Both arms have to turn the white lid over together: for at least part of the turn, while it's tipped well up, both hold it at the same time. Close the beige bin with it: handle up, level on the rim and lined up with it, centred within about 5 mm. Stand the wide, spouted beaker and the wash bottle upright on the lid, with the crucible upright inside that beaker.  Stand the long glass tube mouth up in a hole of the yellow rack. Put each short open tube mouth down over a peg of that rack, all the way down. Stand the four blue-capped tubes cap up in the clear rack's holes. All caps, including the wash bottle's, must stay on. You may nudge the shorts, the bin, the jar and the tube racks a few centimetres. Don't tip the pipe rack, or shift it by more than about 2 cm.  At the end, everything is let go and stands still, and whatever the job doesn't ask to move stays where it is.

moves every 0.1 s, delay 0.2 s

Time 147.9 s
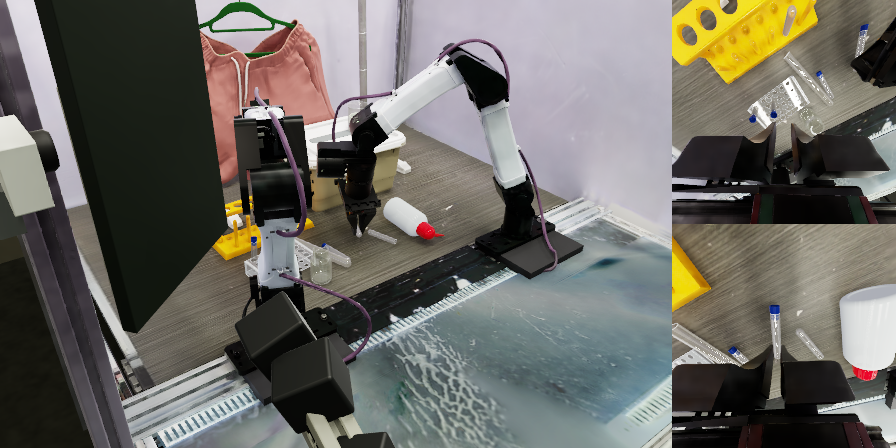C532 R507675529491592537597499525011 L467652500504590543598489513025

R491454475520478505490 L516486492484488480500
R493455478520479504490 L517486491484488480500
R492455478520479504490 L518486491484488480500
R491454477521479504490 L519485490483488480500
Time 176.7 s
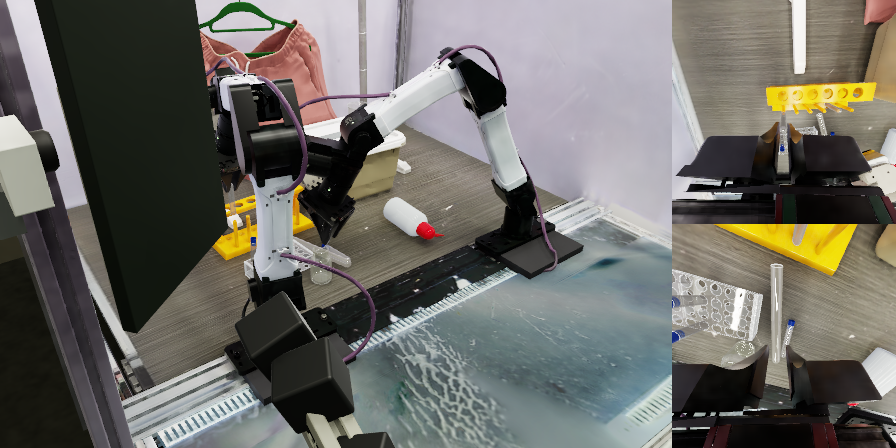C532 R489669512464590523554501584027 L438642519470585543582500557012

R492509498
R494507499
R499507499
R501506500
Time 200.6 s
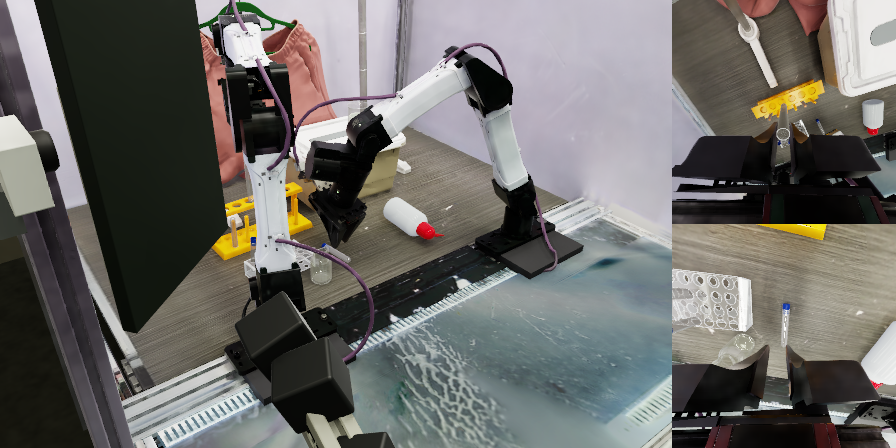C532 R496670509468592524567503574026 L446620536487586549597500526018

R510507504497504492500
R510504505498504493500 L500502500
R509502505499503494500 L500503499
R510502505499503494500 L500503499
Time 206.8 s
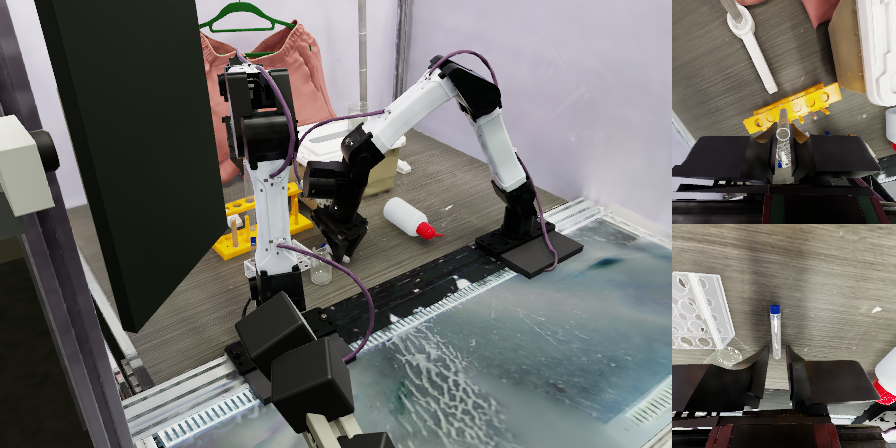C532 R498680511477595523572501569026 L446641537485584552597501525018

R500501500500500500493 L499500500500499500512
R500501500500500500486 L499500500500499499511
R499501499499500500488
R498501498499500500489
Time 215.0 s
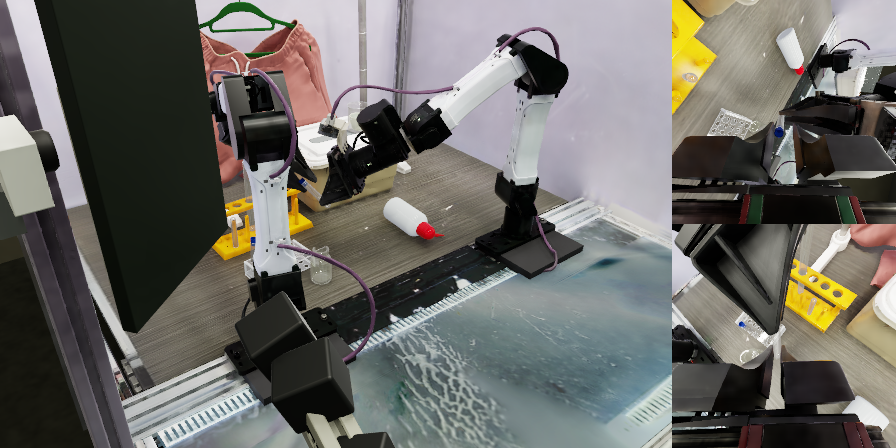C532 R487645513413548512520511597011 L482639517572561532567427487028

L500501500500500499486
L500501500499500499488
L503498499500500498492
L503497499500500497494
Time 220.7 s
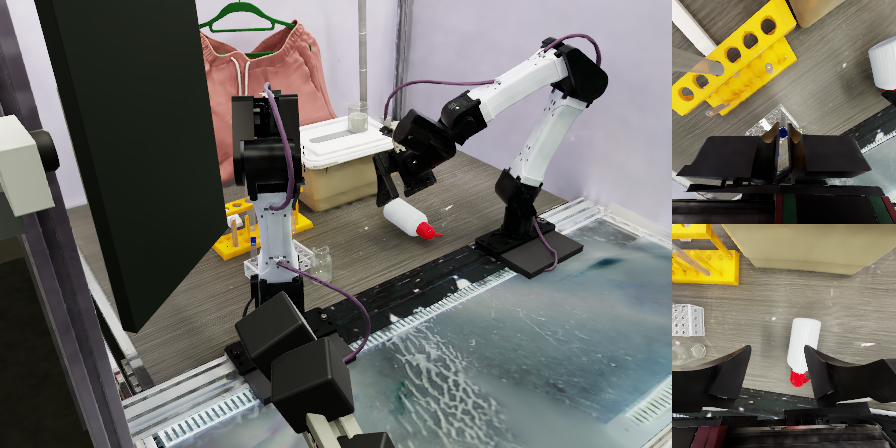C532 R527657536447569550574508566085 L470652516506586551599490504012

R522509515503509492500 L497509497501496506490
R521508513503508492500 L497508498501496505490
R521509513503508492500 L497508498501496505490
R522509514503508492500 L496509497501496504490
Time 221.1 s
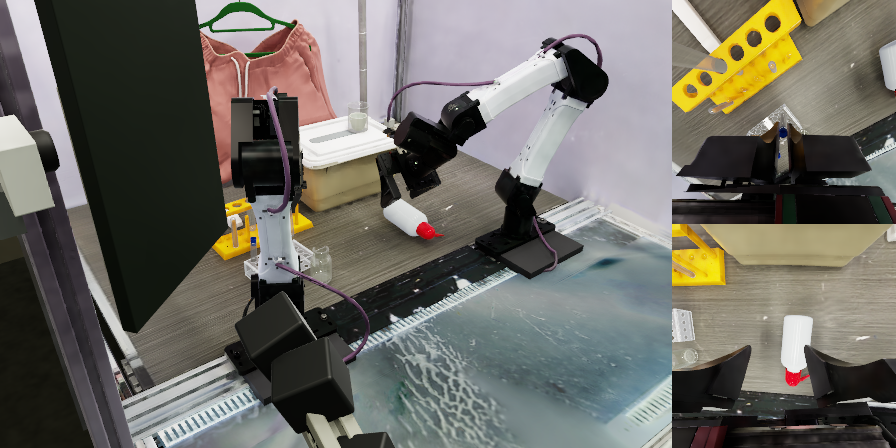C532 R530659538453570553579507561085 L470653515500586552600496505012

R520509513503507492500 L497508497501496504490
R518507511503505493500 L497506497502497503490
R515505509503504494500 L497504499502497502490
R514505508503503494500 L497504499502497501490
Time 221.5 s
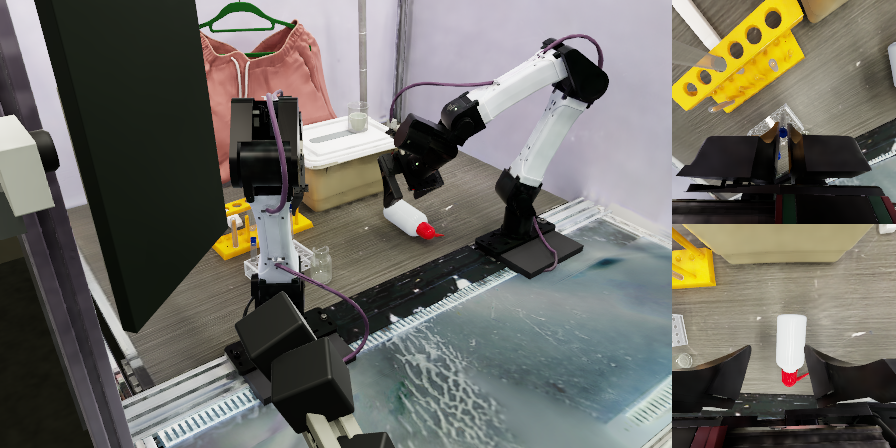C532 R532660540456571554581506558085 L470654515498586551600499506012

R514504507503503494500 L497504499501497501490
R513504507503503494500 L497505499501497501490
R512503506503503495500 L497504498
R509503505503502496500 L498502499
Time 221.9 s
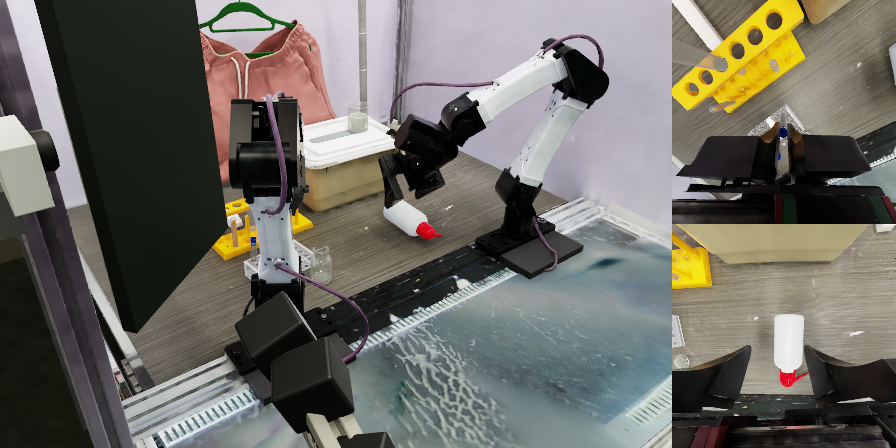C532 R533661541457572555582505557085 L470654515496585552600500506012

R506502503502502497500
R503501502
hold
hold
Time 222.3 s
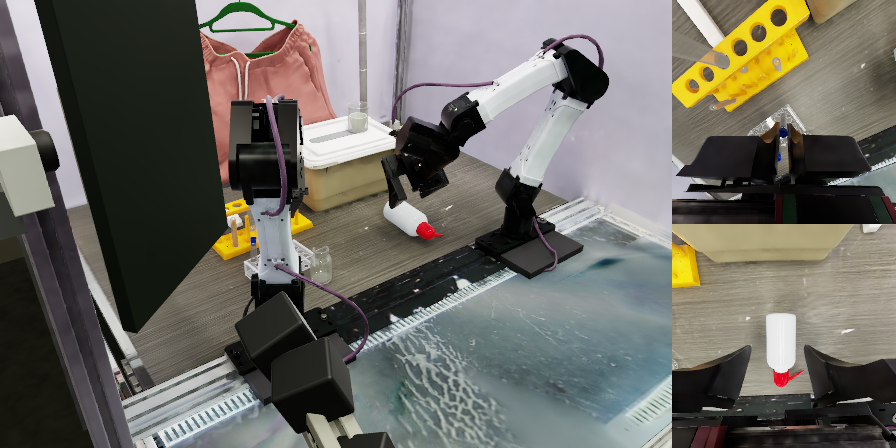C532 R536661542462572558584500555085 L469655515495585553600501509012

R498500499
R497500499
R497499499
R497499499
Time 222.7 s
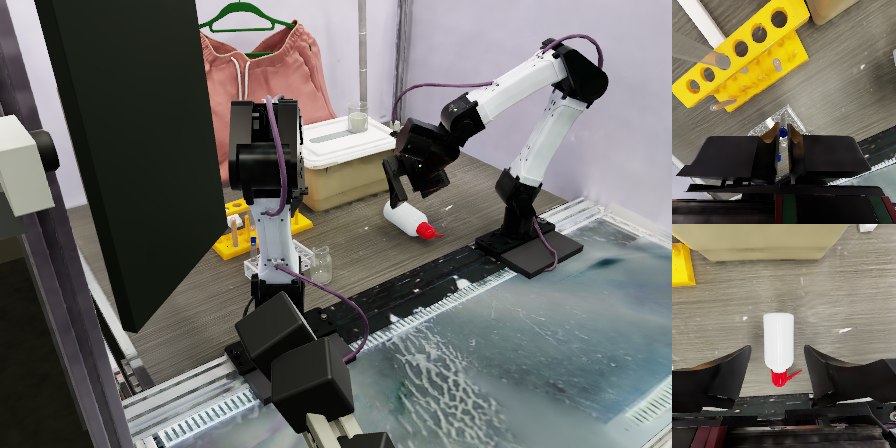C532 R536662542463572558584499555085 L469655515495585553600501509012

R497498499
R497498499
R497498499
R493506500499499503500 L501502497
R488514502499499505500 L501503495
R489525504499500504500 L501505496
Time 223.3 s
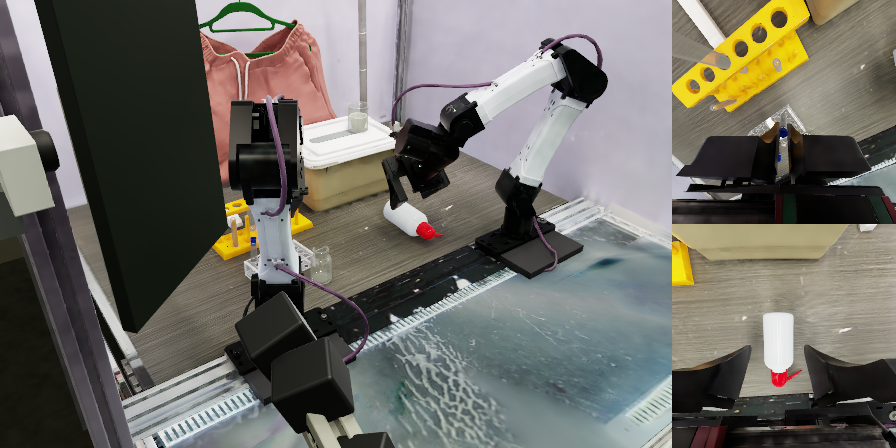C532 R536662542463572558584499555085 L469655515495585553600501509012

R495534505 L501505498
R499536504500499500500 L501504501
R500532503500498500500 L501504502
R498523502 L501502503
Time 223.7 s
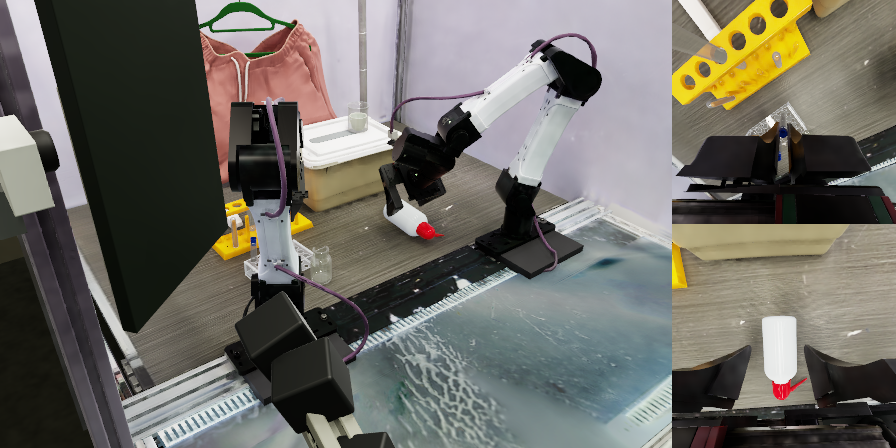C532 R535670544464572559585500552085 L469657513495585552600501509012

R496513501 L501503502
R496505500 L501504501
R497503499 L501505501
R500504498 L501505501
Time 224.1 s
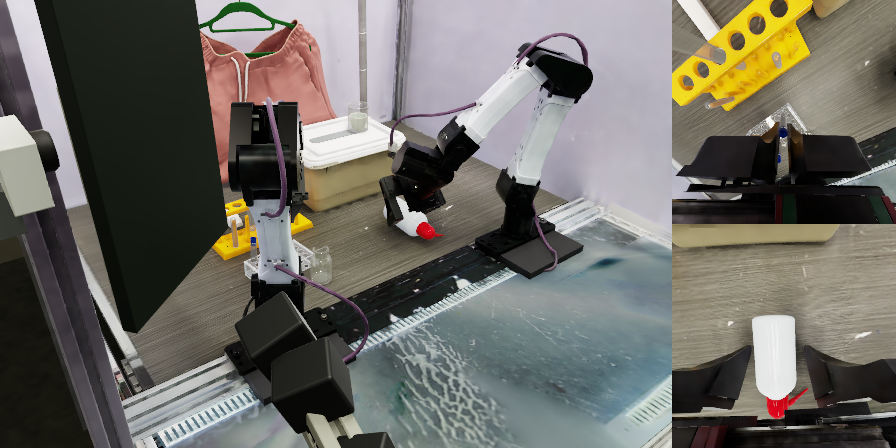C532 R535675545463571560585500552085 L469657513495585552600501509012

R502505499499498498500 L501506502
R503505498499498498500 L501506502
R503505498499498498500 L501509503501500500490
R502504498499498498500 L501512504
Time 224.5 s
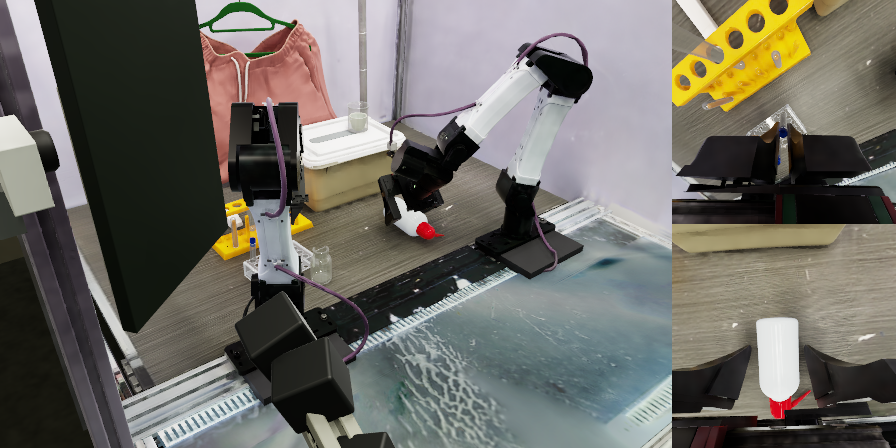C532 R534675545462571560585501553085 L469659513495585553600501509012

R501503498 L501512505
L501511504
L500511503
L500512501
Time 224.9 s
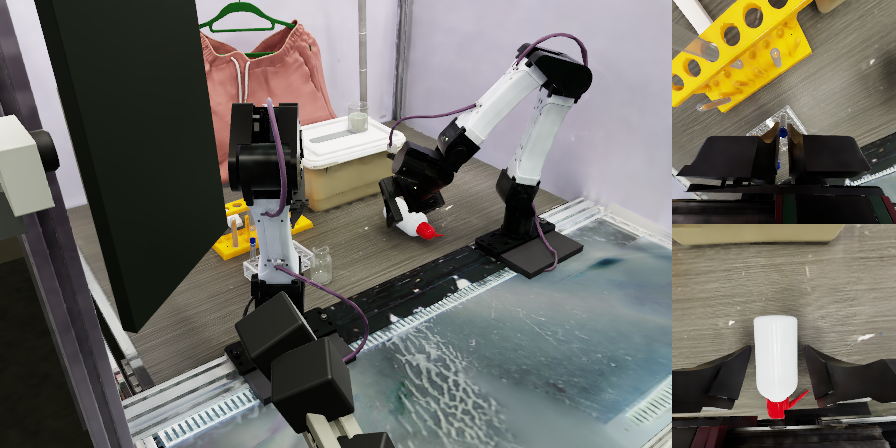C532 R535676545462572559584500554085 L469661514495584553600501509012

L500512501499500500490
L500510502
L500507502
L500506502
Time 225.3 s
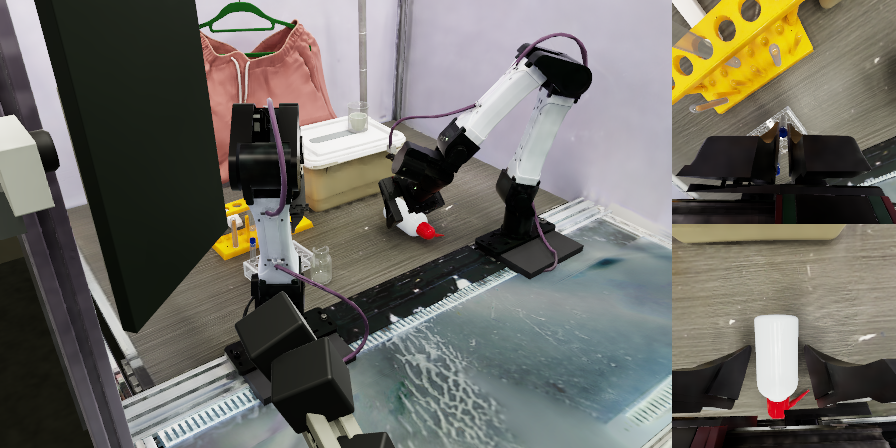C532 R535676545462572558584500554085 L469664513495584553600501509012

L500504501
L500504501
L500504501
L500504501
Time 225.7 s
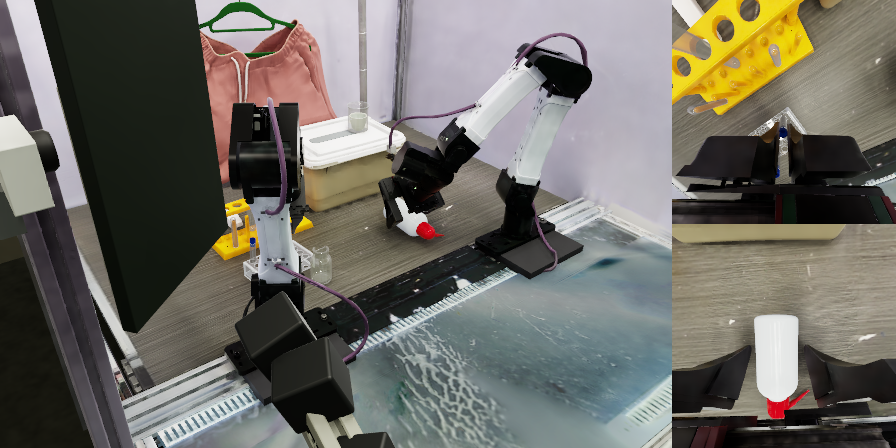C532 R535676545462572558584500554085 L469664513495584553600501509012

L500504500
L500504499
L501504498
L500504497
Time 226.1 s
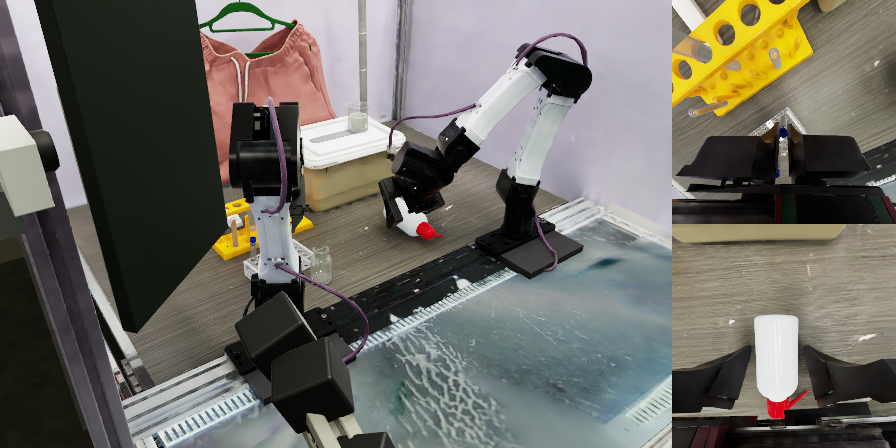C532 R535676545462572558584500554085 L469664514495584554600501509012

L500504497
L500504497
L500504496
R500499500500500500493 L500502498497500500514
R500499500500500500493 L500501499497500500513
R500500500500500500486 L500501499497500500512
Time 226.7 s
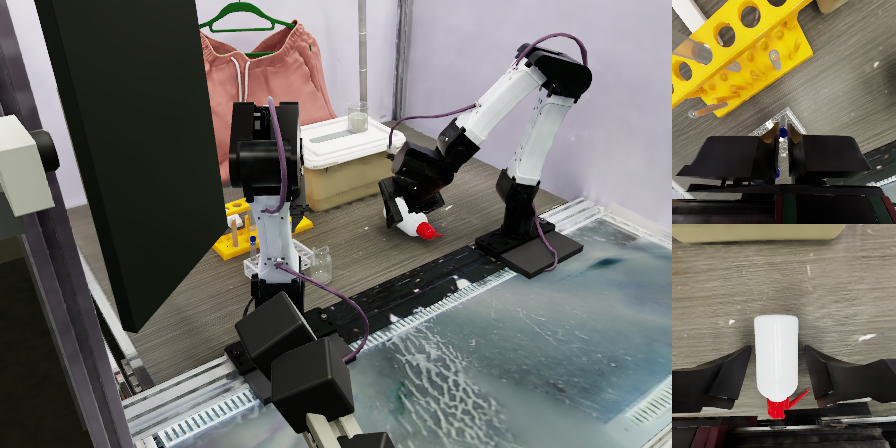C532 R535676545462572558584500554084 L469664515495584555600501509012

R500500500500500500486 L500495500
R500499500500500500486 L500483499501500500500
R500500500500500500486 L500476495500500500500
R500500500500500500486 L500469495
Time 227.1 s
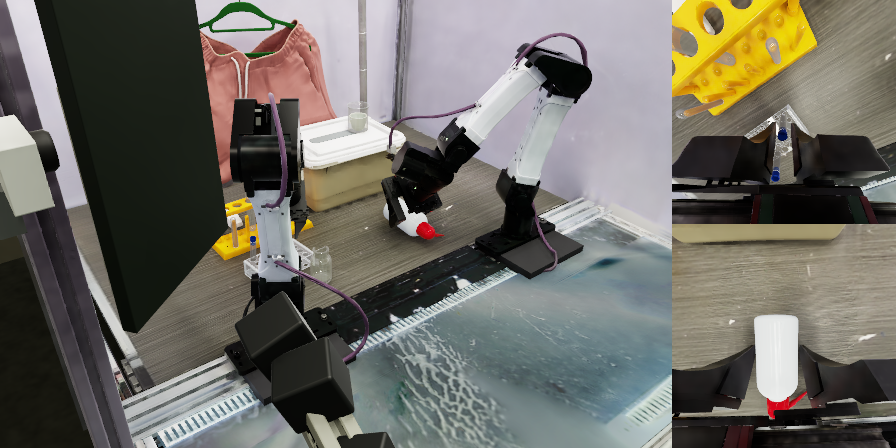C532 R535676545462572558584500554068 L469668513495587550600501509024

R500500500500500500486 L500463498
R500500500500500500489 L500461502505500499500
R500500500500500500493 L500461503505500499500
R505492500500501498493 L499469503505500499500
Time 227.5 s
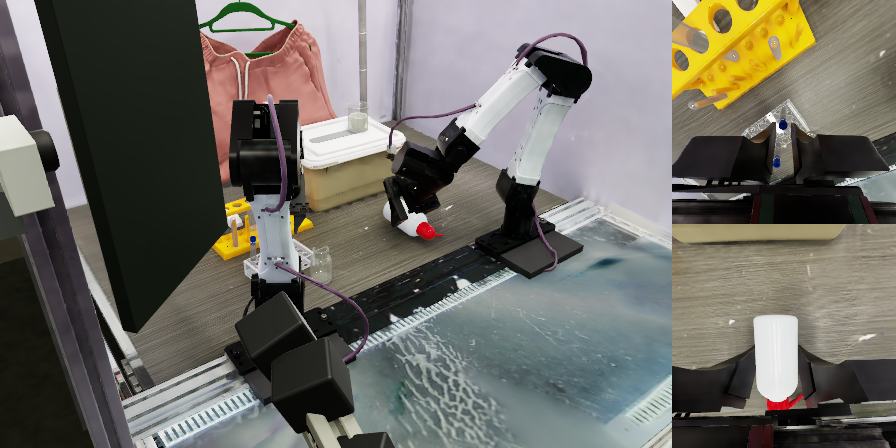C532 R535676545462572558584500554058 L469662512495587548600501509024

R511485499500501496493 L498476502504501500500
R509475497500500497490 L497483501503501500500
R502467495500500500490 L496486501
R497469496500499501490 L495485502504501500500
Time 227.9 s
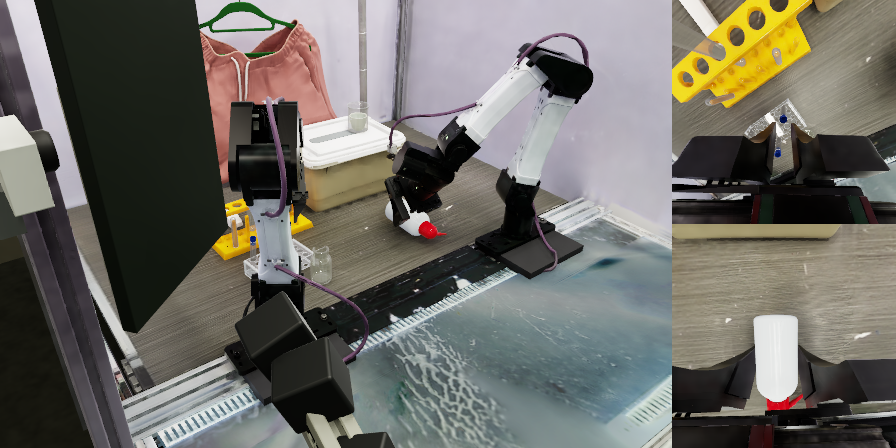C532 R537675545465573559584497554058 L469657512495587550600501509024

R497476496501497498490 L494484503504501500500
R499478499503491491490 L494484504505501499500
R498475501504485486490 L494484504505501499500
R491467503505480482490 L494484504505501499500
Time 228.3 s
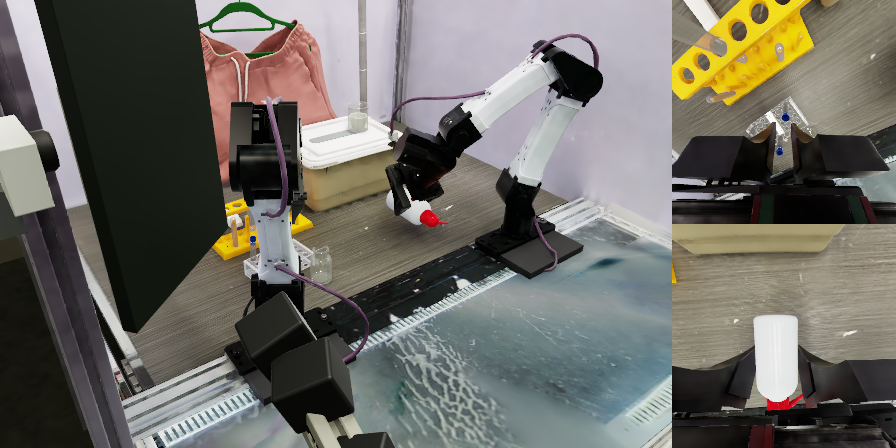C532 R537668545465573559584496555058 L468657511494587548600502509024

R487464505506478479490 L494484504505502499500
R487464507506477477490 L495484504505502499500
R488466507506476476490 L495484504505502500500
R490468508506475476490 L495484504505502500500
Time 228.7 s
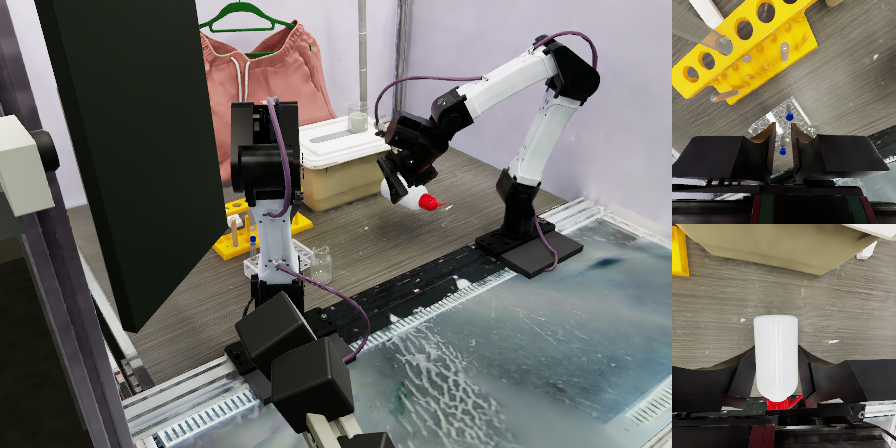C532 R531657546466575557572482567058 L466657511494587548600501510024

R490469508506476476490 L495484504505502500500
R490471508506476476490 L494484504505502500500
R490472508506476476490 L494484504505502499500
R490473509506476477490 L494484504505502499500
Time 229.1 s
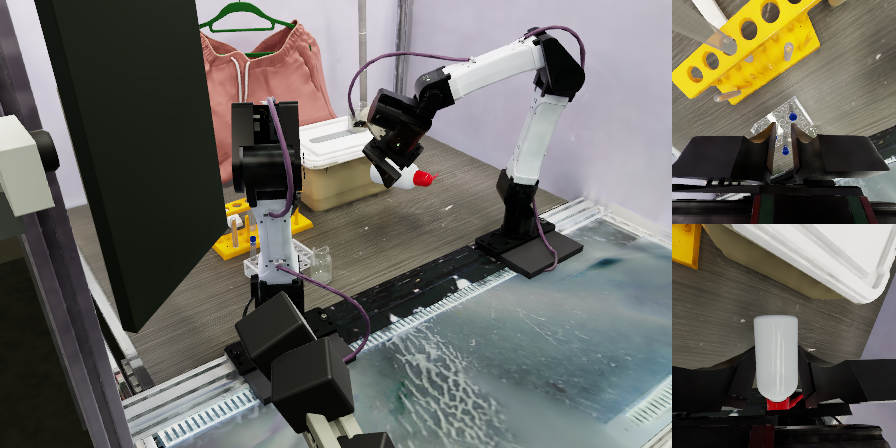C532 R527649548469578555554467577058 L465657511494587548600502510024

R491474510506476477490 L494484504505502499500
R490476511506477478490 L495484504505502500500
R490477511506477478490 L495484504505502500500
R490478511506477478490 L495484505505502500500
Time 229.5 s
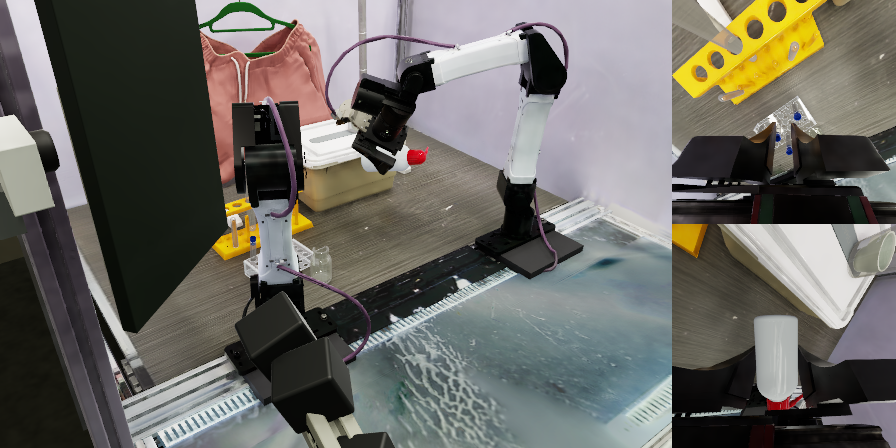C532 R521641552474580554530453583058 L464657510494587548600501510024

R490479511506477478490 L494484505506502500500
R489480512506477478490 L494484505506502500500
R489481512506477478490 L494484505506502500500
R489483513506477478490 L494484505506502500500
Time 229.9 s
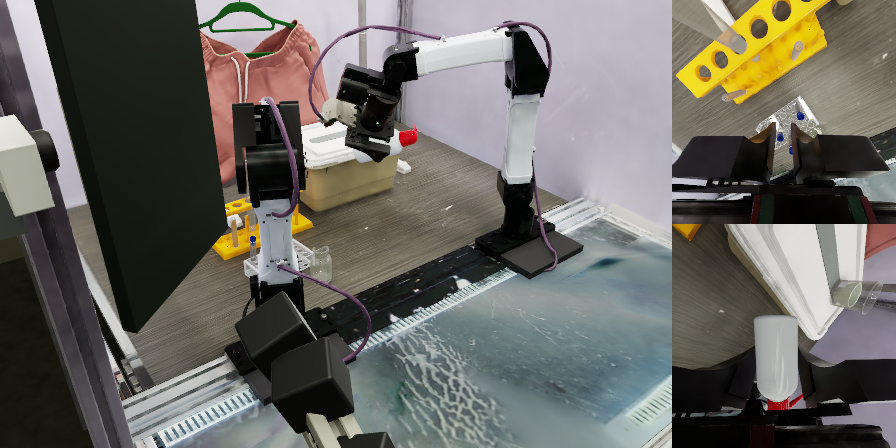C532 R516635556479581555501444583058 L462657510494587548600501510024

R490484513506477478490 L494485505505502500500
R490485513507477479490 L494485505505502500500
R490485514507477479490 L495485505505502500500
R489486514507477479490 L494485505506502500500
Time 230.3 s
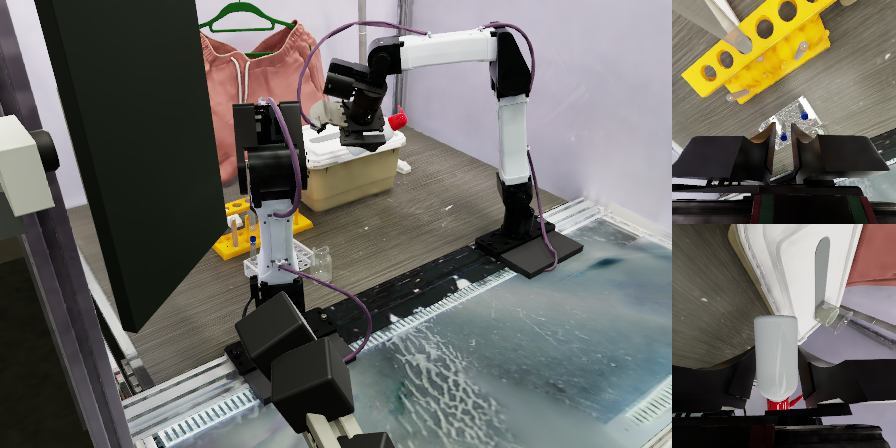C532 R511631559483582555474442577058 L460657510494587548599502510024

R488486515508478479490 L494485505505502500500
R488487516509478479490 L494485505505502500500
R489488516509478479490 L494486505505502500500
R489488516509478479490 L495486505506502500500
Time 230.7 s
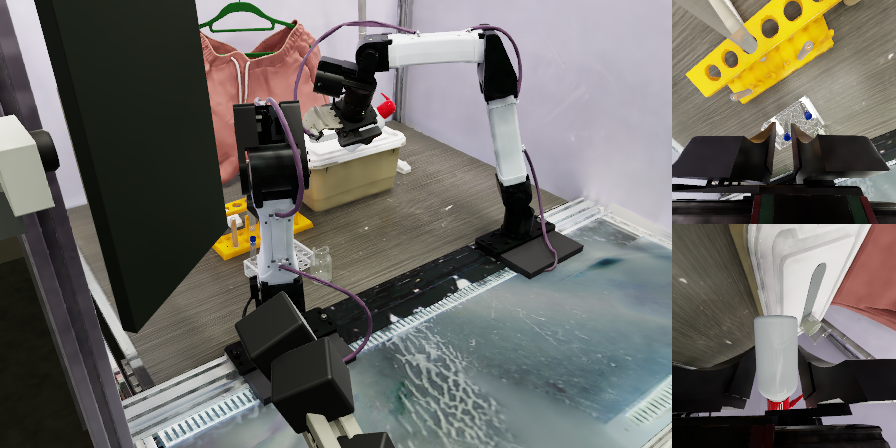C532 R507629562486582556452445568058 L459657510494587548599502510024

R488488516510478479490 L494486505505502500500
R487489516510478479490 L495486505505502500500
R487490516510478479490 L494486505505502500500
R486491516510478479490 L494486505505502500500
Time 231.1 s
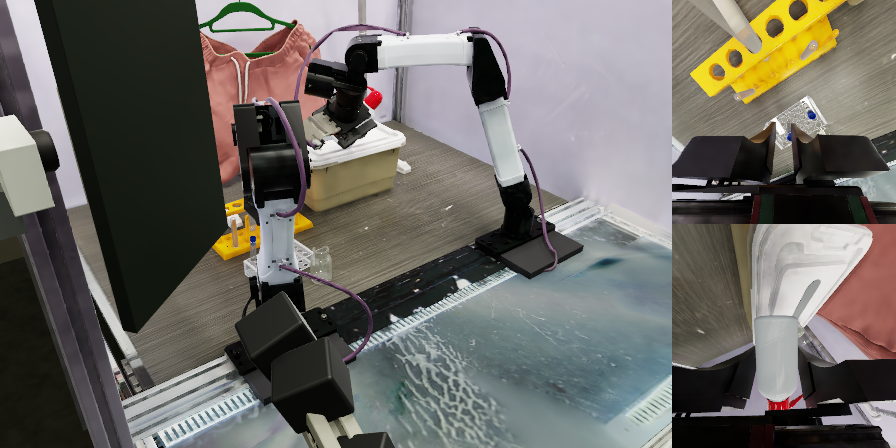C532 R503628566489580559428453551058 L457657509494587548599502510024

R486491517510478479490 L494486505505502500500
R485492517510478479490 L494486505505503500500
R483492516510478479490 L495486506505503500500
R482492516510478479490 L494487506505503500500
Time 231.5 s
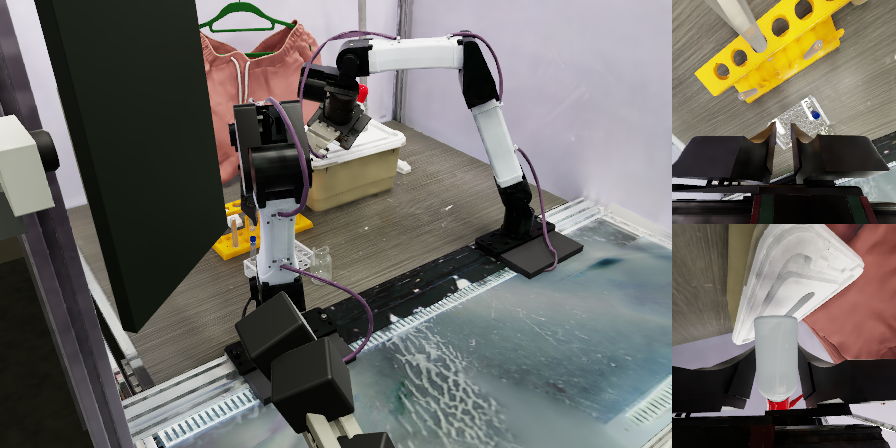C532 R499629570492578562412465532058 L456657509493587549599502510024

R482492515509479481490 L495487506505502500500
R486492512508484486490 L496487506505502500500
R487492511507486488490 L496487506505502500500
R487491510507488490490 L496487506505502500500
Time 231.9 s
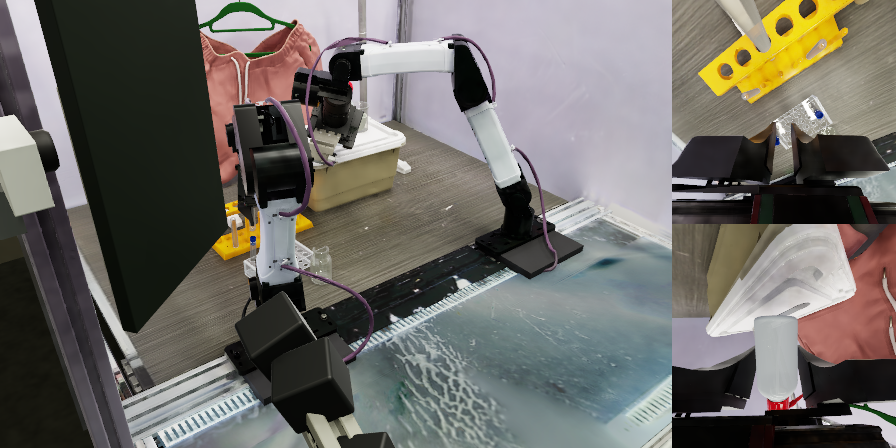C532 R495630573494576565403480515058 L455657509494587549599502510024

R487492510507488490490 L495487506505502500500
R489493509506490492490 L496487506505502500500
R490493509506491492490 L496487506505502500500
R490493509506491492490 L496487506505502500500
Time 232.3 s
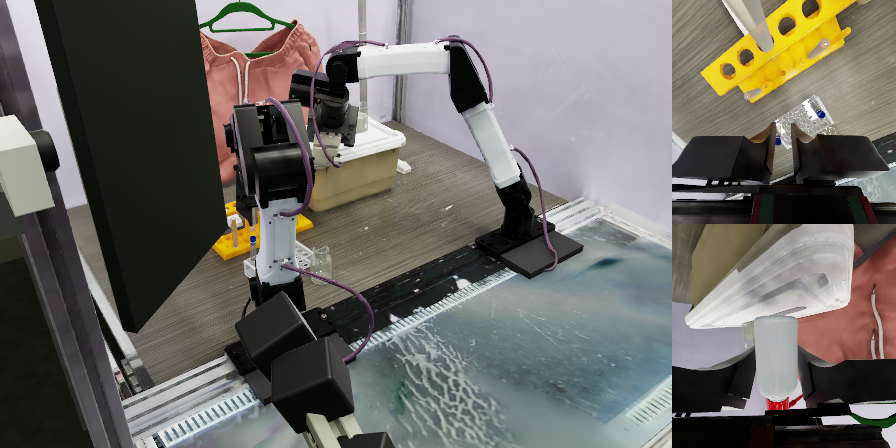C532 R493630576494574567401490503058 L454657509494587549599502510024

R490495509506491491490 L495487506505502500500
R491494507505493494490 L496487506505502500500
R493492505504496496490 L497487507504502500500
R495491504504497499490 L498487507504502500500
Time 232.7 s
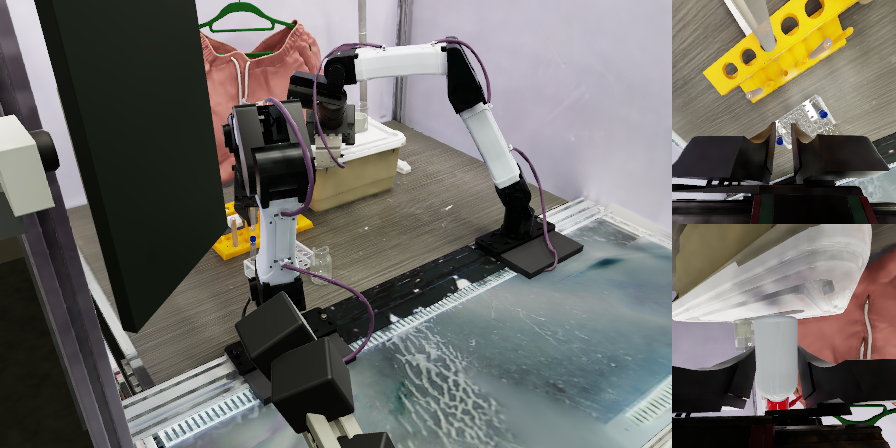C532 R491631577495573569400498495058 L453657508494587549599502510024

R496490503503498500490 L499487507504502499500
R499492503503499499490 L499489505504501499500
R499492502 L500494502
R499493502 L501497500
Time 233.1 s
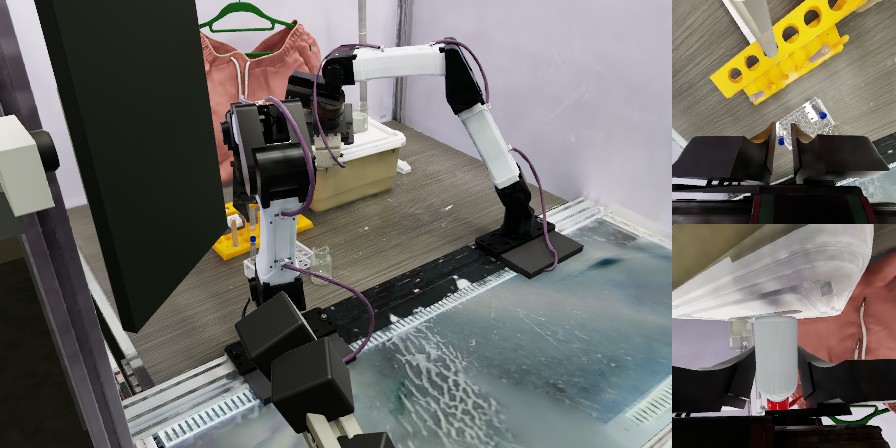C532 R490630578495572569400500492058 L452655510494586551600501509024

R500495502 L501498500
L500498500
L500498500
hold
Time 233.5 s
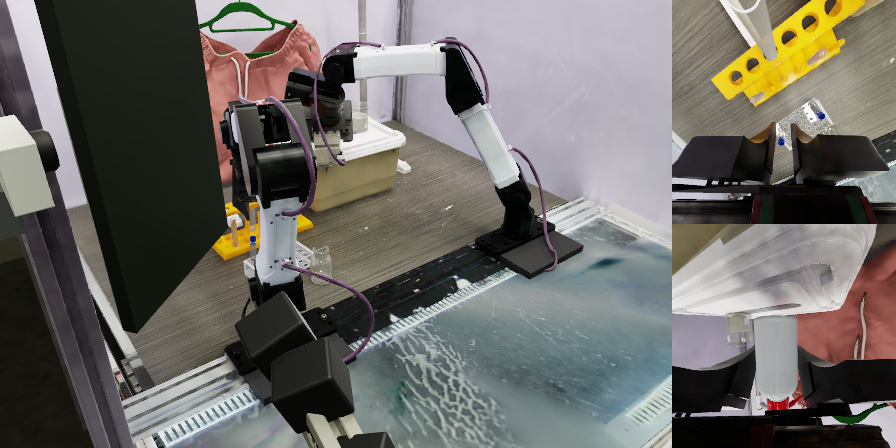C532 R489628579494570571400500492058 L453654510495585552600500508024

hold
hold
hold
hold
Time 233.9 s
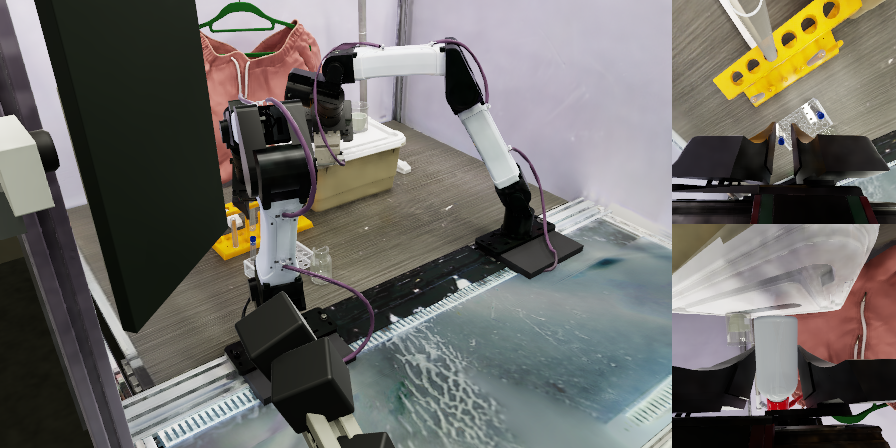C532 R489628579494570571400500492058 L453653510495585553600501508024

hold
R499503500500500501490
R498506500
R498509500
R499513500
R498513500
R499512500
R499511500
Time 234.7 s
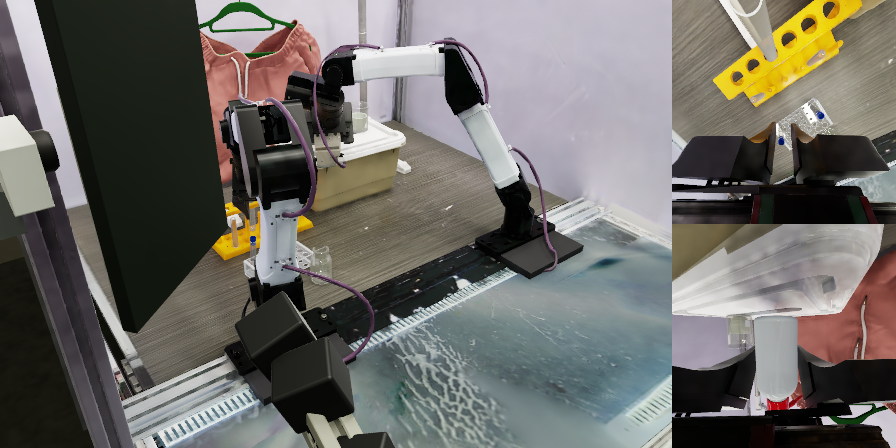C532 R489630579495570571400501492058 L453653510495585553600501508024

R500511500
R500507499
R499502499
R500502498
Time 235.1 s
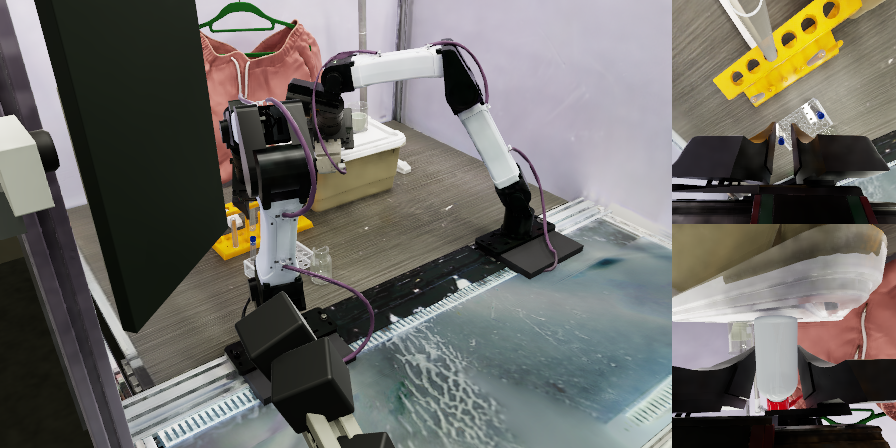C532 R489633579496570572400502492058 L453653510495585553600501508024

R500503498
R500503498
R500503498
R500502498
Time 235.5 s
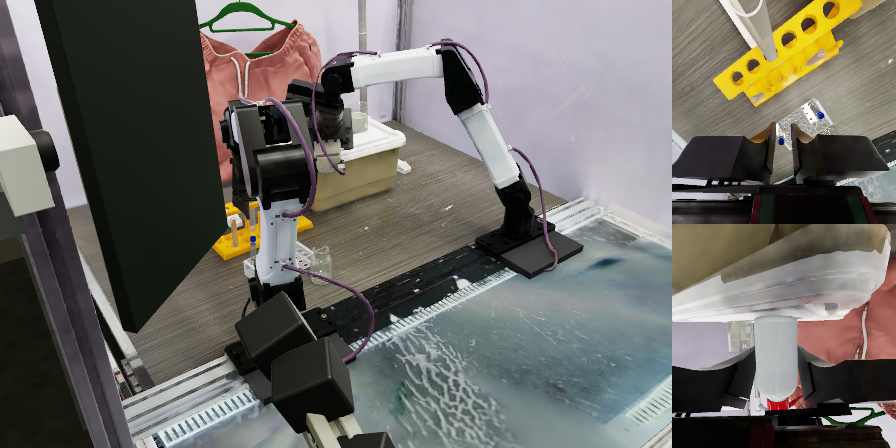C532 R489633579496569572400502492058 L453653510495585553600501508024

R500503497
R500503497
R500503497
R500502497
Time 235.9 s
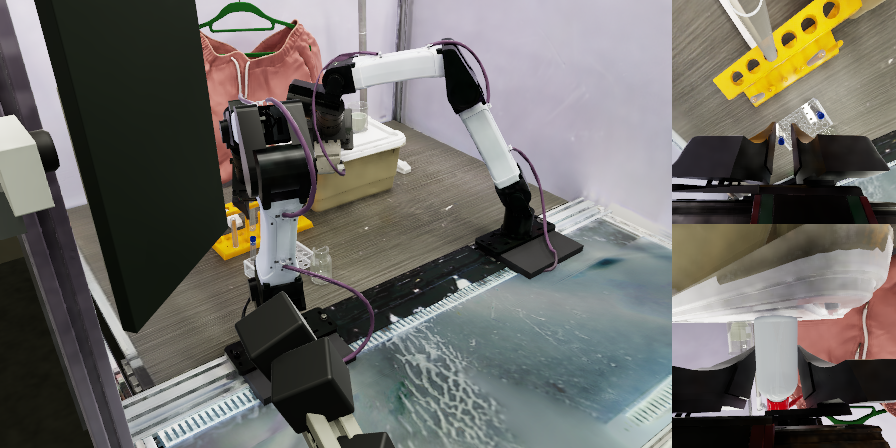C532 R489633579495568573400501492058 L453653510495585553600501508024

R500502498
R500501498
R500501498
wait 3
R500501499498500499528 L505499488499500500500
R500501499499500499528 L510497476498500500500
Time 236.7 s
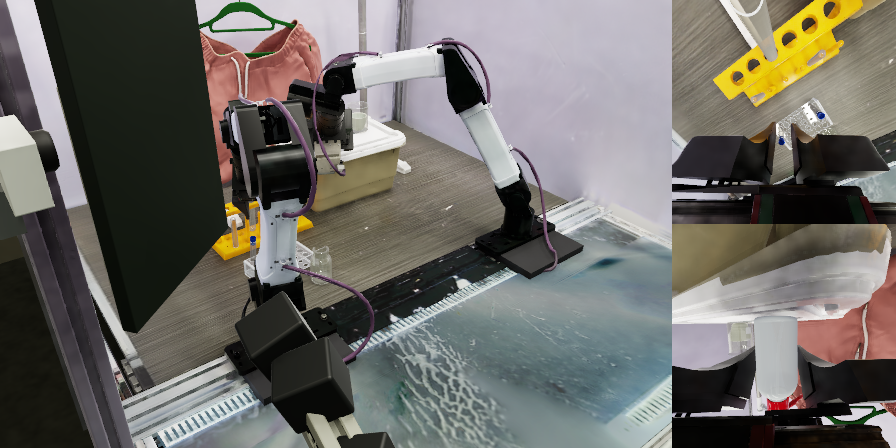C532 R489633579494569572400500492058 L452653510495585553600501509024

R499500500499500500524 L515494466
R500495503503501500500 L518494459
R500493504504501500500 L521495459
R500493504504501500500 L521498460497500498500
